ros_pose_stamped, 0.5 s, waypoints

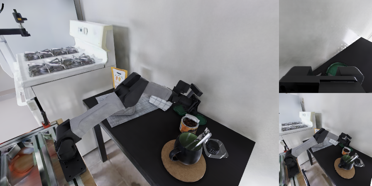R 666 -172 13, 72 -51 -47, -57 -82 1, 19. Camera 22 -408 539, 54 64 -55, 77 -64 1
pose: {position: {x: 0.6658, y: -0.1723, z: 0.0129}, orientation: {x: 0.820, y: -0.255, z: 0.488, w: 0.157}}
gripper: {position: 0.0185}

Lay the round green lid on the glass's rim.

pose: {position: {x: 0.6633, y: -0.1731, z: 0.0021}, orientation: {x: 0.820, y: -0.255, z: 0.487, w: 0.158}}
gripper: {position: 0.0183}
